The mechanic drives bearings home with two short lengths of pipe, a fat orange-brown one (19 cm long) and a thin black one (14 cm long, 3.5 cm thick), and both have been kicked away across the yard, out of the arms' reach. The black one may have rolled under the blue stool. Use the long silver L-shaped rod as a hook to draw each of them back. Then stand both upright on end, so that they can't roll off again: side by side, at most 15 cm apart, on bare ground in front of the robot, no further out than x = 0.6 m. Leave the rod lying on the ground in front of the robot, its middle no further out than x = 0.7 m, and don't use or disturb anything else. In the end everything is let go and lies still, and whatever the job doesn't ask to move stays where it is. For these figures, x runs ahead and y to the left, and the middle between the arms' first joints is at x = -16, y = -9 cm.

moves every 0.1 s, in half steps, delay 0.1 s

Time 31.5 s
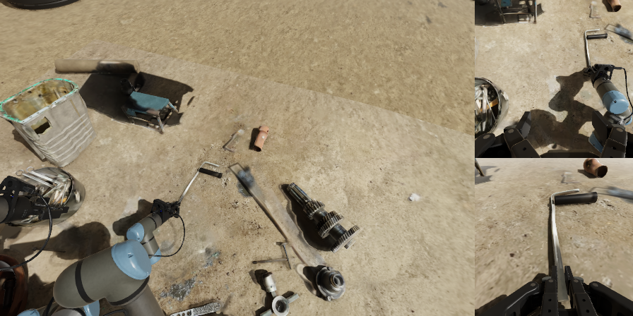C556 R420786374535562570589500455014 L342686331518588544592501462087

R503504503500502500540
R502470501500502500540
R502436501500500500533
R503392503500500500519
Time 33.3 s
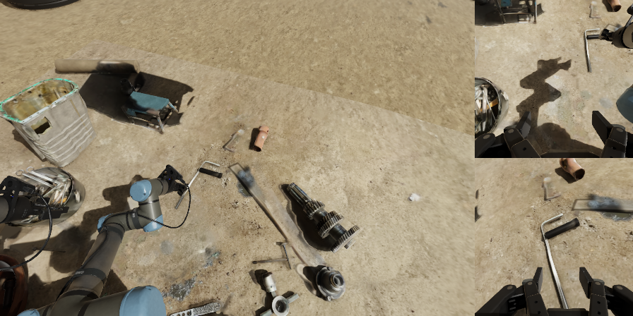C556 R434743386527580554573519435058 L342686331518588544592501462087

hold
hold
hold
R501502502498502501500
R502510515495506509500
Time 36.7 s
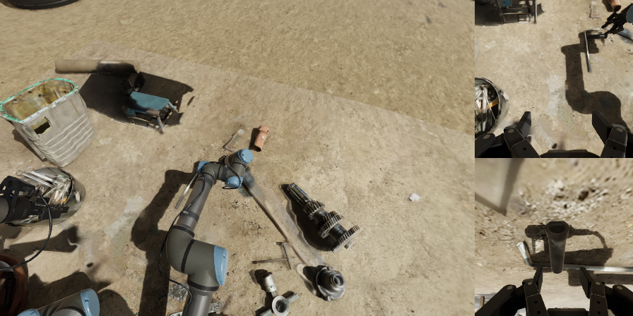C556 R465776420442579520467500406058 L342686331518588544592501462087

R491530510
R491530508
R492532506500498500500
R493530504
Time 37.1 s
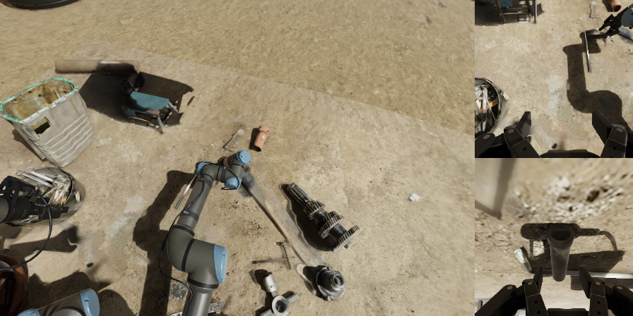C556 R464781422442579520467500406058 L342686331518588544592501462087

R495534503
R495530503
R496526501
R498516499
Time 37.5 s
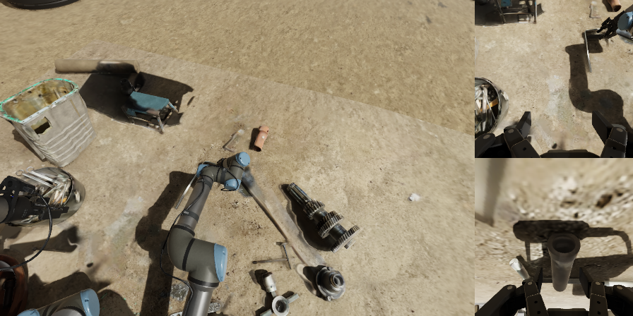C556 R462786422442579520468500405058 L342686331518588544592501462087

R501508498500500500460
R500504500500500500460
R500502500500500500460
R500500500500500500460
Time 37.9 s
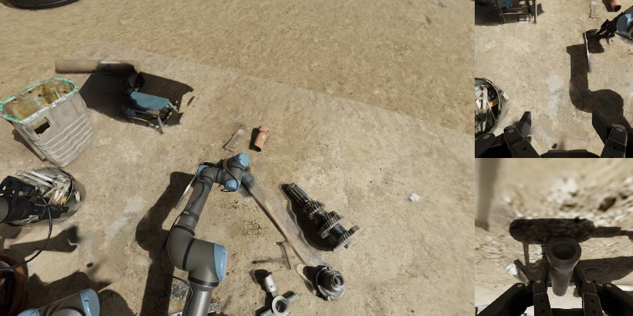C556 R462788422442579519468500405037 L342686331518588544592501462087

R500500500500500500466
R500500500500500500465
R500500500500500500465
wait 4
R501460490
R502420480
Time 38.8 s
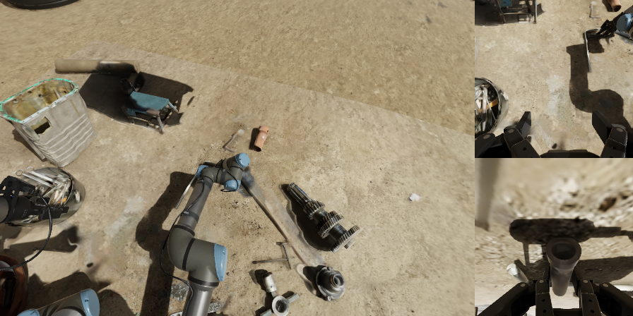C556 R462788422442579519468500405035 L342686331518588544592501462087

R492394471509490490490
R485398473518478480490
R478410470524470474490
R477410472524470474490
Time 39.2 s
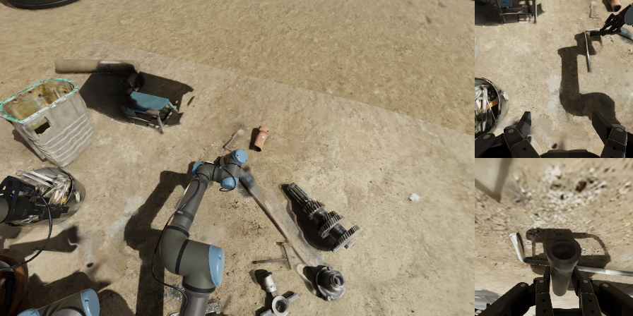C556 R461773417446582519476507403035 L342686331518588544592501462087

R478412468525470472490
R476410470525470472490
R476410470523468471490
R476410470523470473490
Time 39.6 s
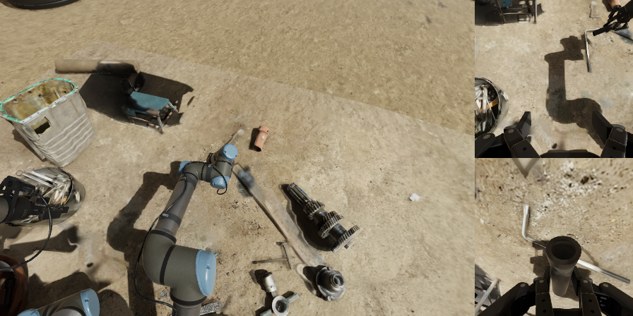C556 R456759411456587522497524403035 L342686331518588544592501462087

R478410470523470473490
R478410470524470474490
R484438483518480482490
R492470491509490492490
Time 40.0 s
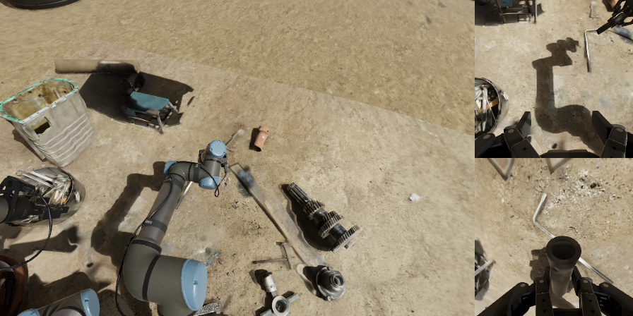C556 R452744406466590527520535408035 L342686331518588544592501462087

R500494500
R500494500
R502496501
R502496501
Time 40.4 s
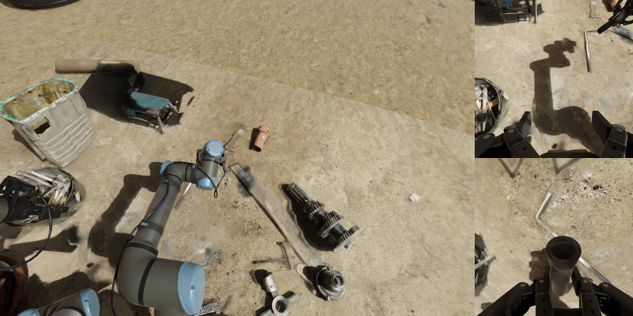C556 R452742406467590528523536410035 L342686331518588544592501462087

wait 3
R495500503502498499490
R483508507506494493490
R466522515510484488490
R446536521516476482490
R429546527522466475490
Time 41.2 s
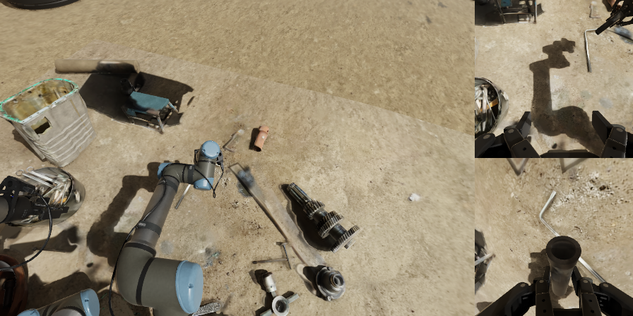C556 R448744407470590531530539413035 L342686331518588544592501462087

R413560526526462470490
R400554527531456467490
R389556521532452464490
R381554514535450460490
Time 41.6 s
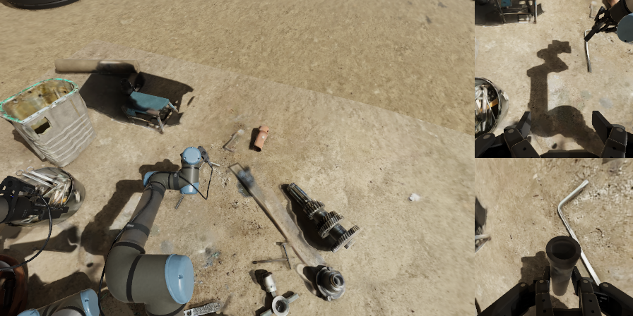C556 R433754412478589539557545431035 L342686331518588544592501462087

R375550506537450459490
R373544498537450459490
R374538487538450457490
R379530478538454457490
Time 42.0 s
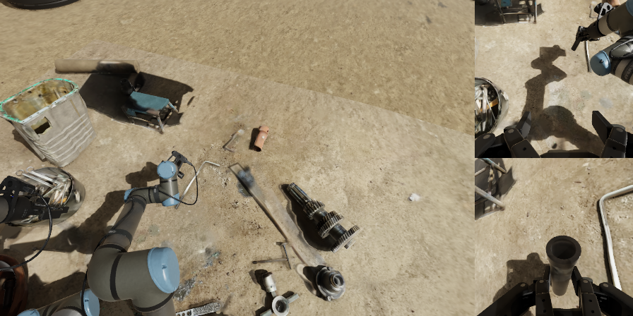C556 R411763413485583553585538463035 L342686331518588544592501462087

R386522468537456459490
R394514462534460462490
R404508457531464465490
R418504454528470469490
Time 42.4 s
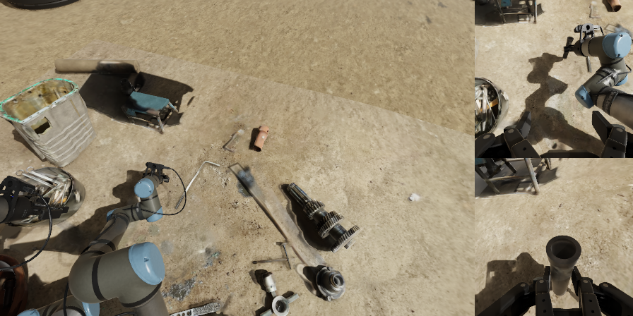C556 R391767408489573568598520495035 L342686331518588544592501462087

R433500457524476474490
R449496462521480479490
R461496470515486484490
R477496480509492490490
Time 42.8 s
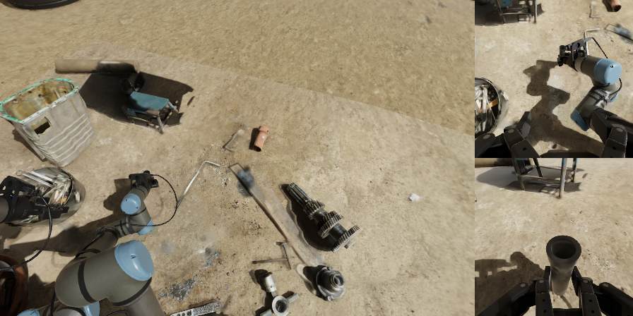C556 R379768401488564576599504512035 L342686331518588544592501462087

R490498491504498495490
hold
hold
hold
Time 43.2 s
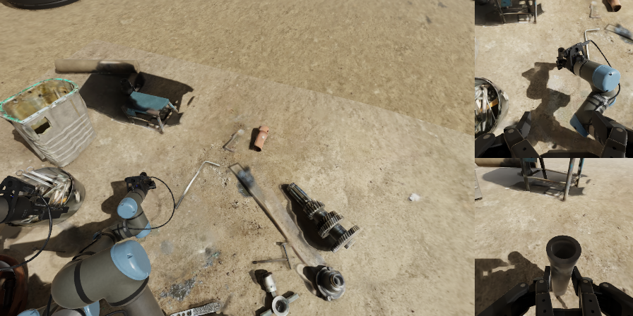C556 R377767399489562578599500514035 L342686331518588544592501462087

hold
R498502499
R498504499
R500506500
R500508500
R500510500
R500512500
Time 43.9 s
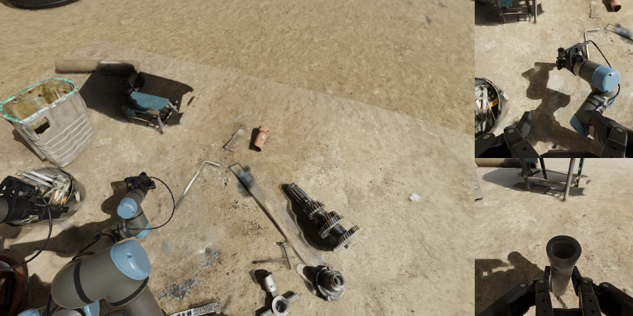C556 R377767399489562578599500514035 L342686331518588544592501462087

R500512500
R500512500
R500510500
R501510498
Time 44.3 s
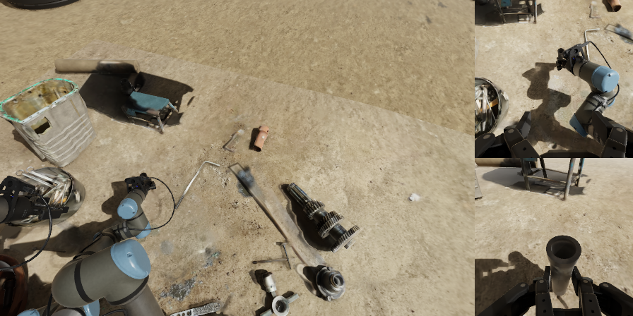C556 R377768399489562578599500514035 L342686331518588544592501462087

R501510498
R501510498
R500512500
R500512500
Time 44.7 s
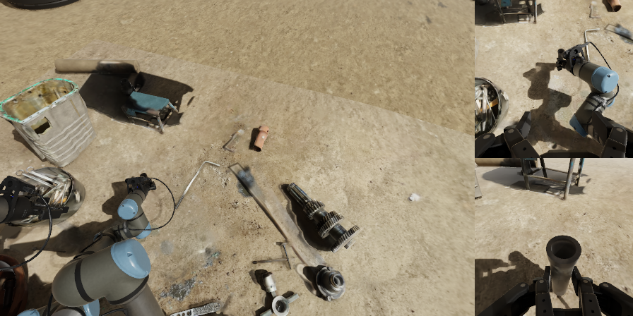C556 R377769399489562578599500514035 L342686331518588544592501462087

R500512500
R500508500
R500508500
R500508500
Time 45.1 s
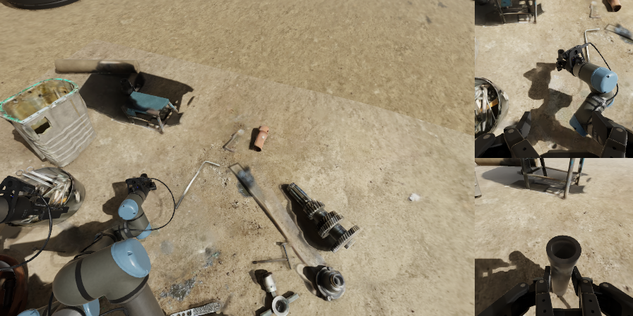C556 R377770399489562578599500514035 L342686331518588544592501462087

R500510500
R500510500
R500510500
R500510500
R500510500
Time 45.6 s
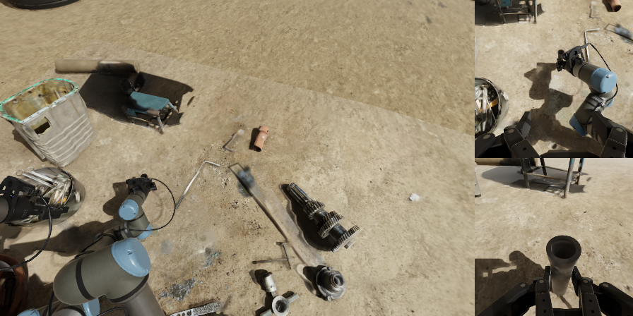C556 R377771399489562578599500514035 L342686331518588544592501462087

R500510500
R500510500
R500508500
R500508500
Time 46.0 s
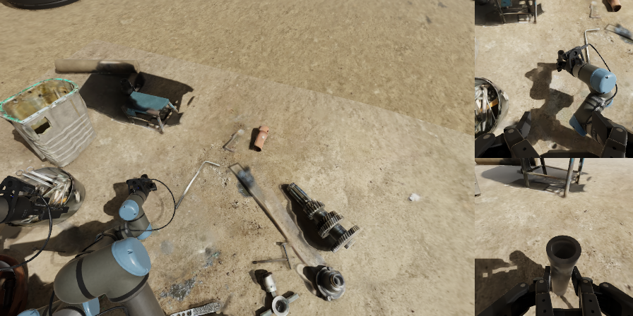C556 R377772399489562578599500514035 L342686331518588544592501462087

R500510500
R500510500
R500510500
R500510500
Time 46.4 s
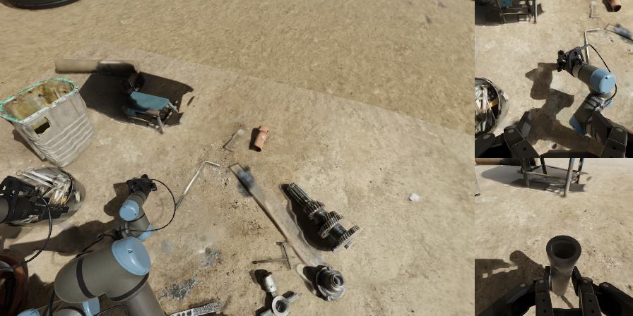C556 R377773399489561578599500514035 L342686331518588544592501462087

R500512500
R500514500
R500500500
R500500500500500500490
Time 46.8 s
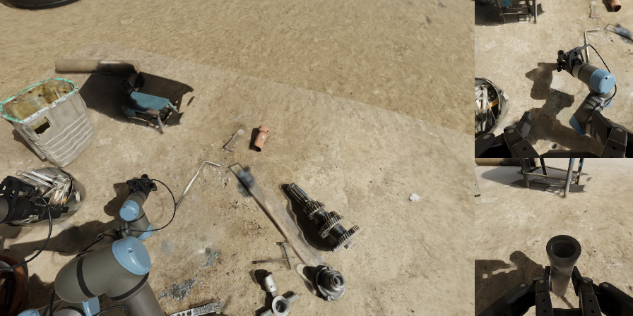C556 R377773399489561578599500514035 L342686331518588544592501462087

R501498498
hold
R501504498500500500523
R500502500500500500523
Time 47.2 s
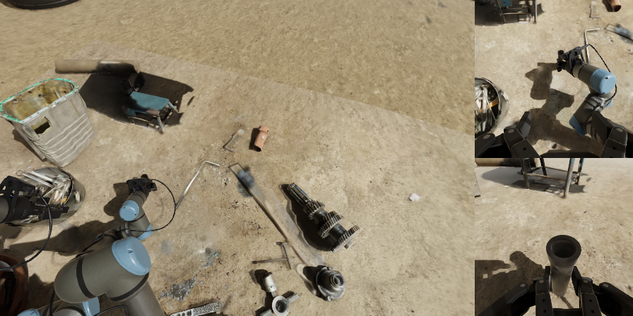C556 R377772399489561579599500514035 L342686331518588544592501462087

R500502500500500500523
R500504500498500499517
hold
hold
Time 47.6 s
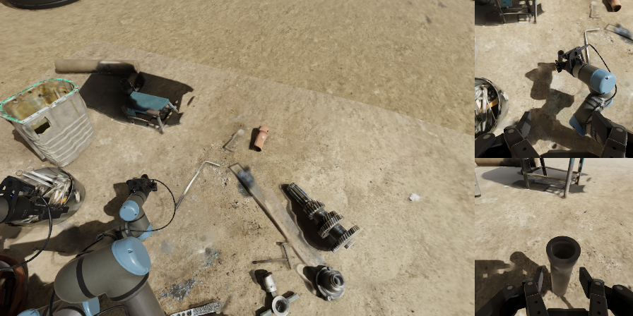C556 R377772399489561578599500514058 L342686331518588544592501462087

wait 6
R502492494
R502484486
R506454464
R507430448
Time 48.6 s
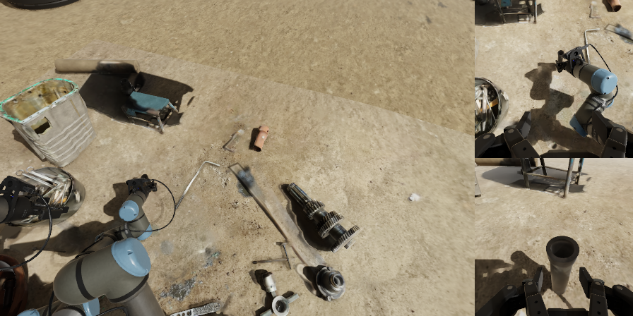C556 R377771397489561578599500514058 L342686331518588544592501462087

R508406438
R508400440
R508398446
R507398454
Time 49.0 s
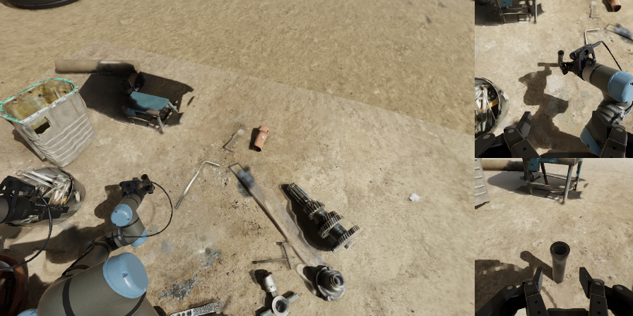C556 R378755387489561578599500514058 L342686331518588544592501462087

R504436474
R502470488
hold
hold
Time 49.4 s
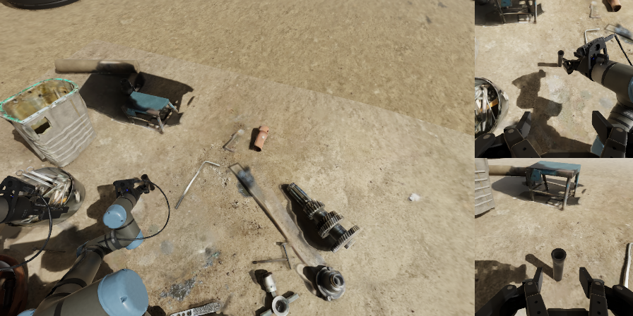C556 R379745383489561578599500514058 L342686331518588544592501462087

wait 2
R523526499500510500500
R583590496498532501500
R656664482496560501500
R706700459496578501500
R702680439501576498500
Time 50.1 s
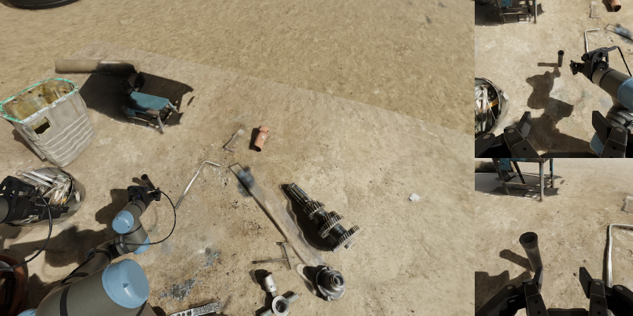C556 R396763381507562578600501491058 L342686331518588544592501462087

R648622444502554499500
R572556467501526498500
R519514491500506500500
hold
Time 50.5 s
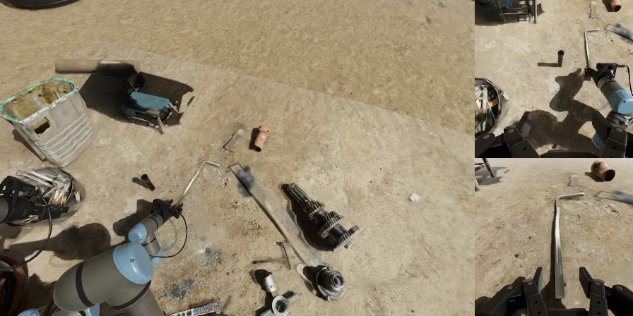C556 R420783373530562573592500461058 L342686331518588544592501462087

hold
hold
hold
R500510506500500500476
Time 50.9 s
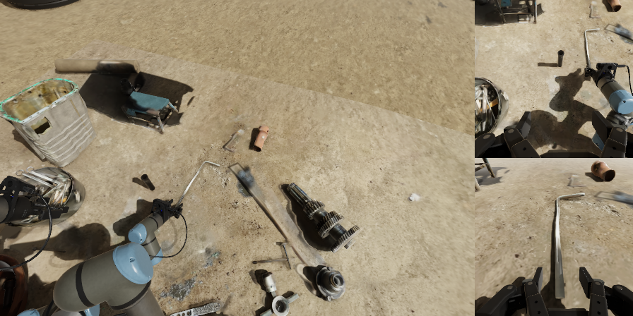C556 R420783373530561573592500462058 L342686331518588544592501462087

R500516513500502500476
R501516517500502500477
R501514511500500500493
R501516504
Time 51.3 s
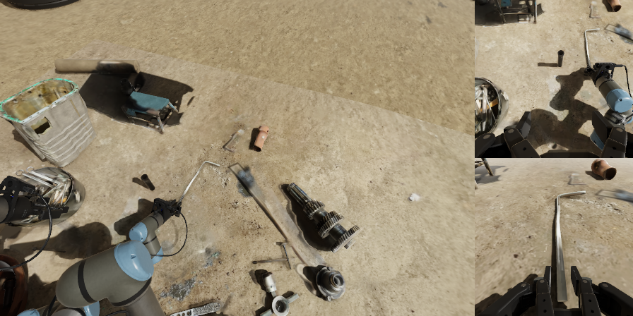C556 R420785375531562572592500461033 L342686331518588544592501462087

R499512502
R499510502
R499508502
R500506500500502500466
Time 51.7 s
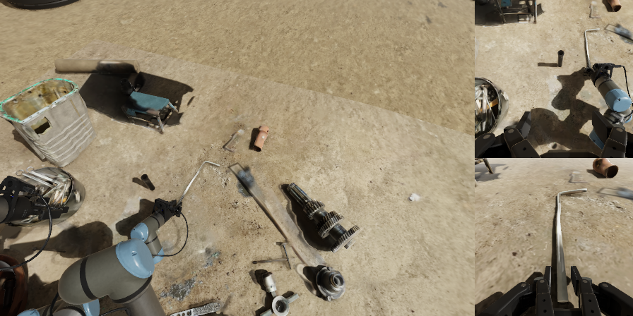C556 R420788375530562573592500461033 L342686331518588544592501462087

R500502500500502500466
R499498502500500500468
R499496504502500501484
R499496504502500501485
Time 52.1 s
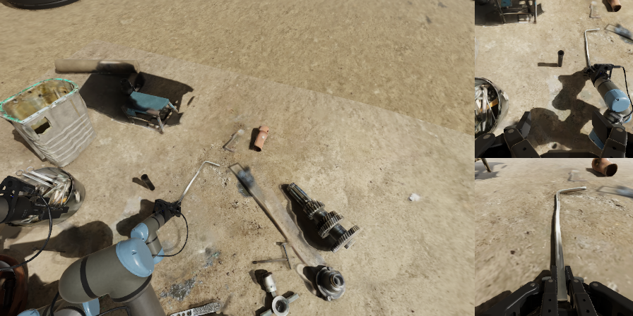C556 R420789375531562572592500461015 L342686331518588544592501462087

R499496502502500501485
R499498502500500500485
hold
hold
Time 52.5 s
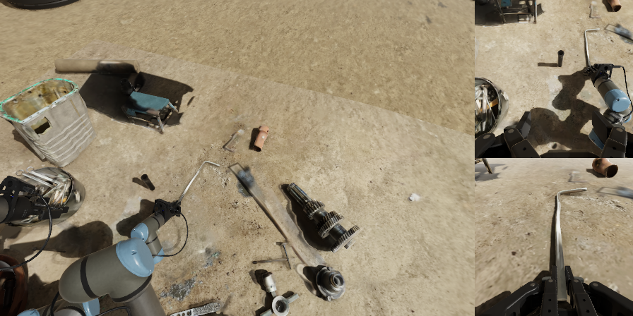C556 R420788375531562572592500461015 L342686331518588544592501462087

hold
hold
R500472500
R500446500
R501452498
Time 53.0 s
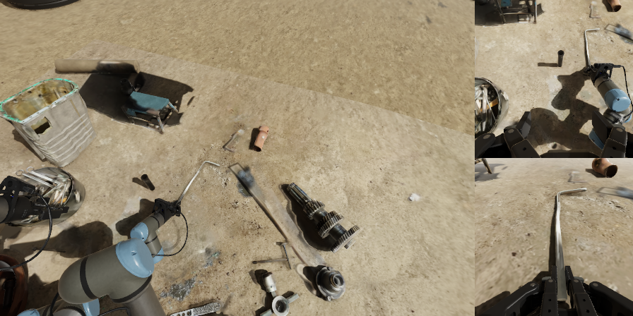C556 R420786375531562572592500461015 L342686331518588544592501462087

R501480498
hold
hold
hold
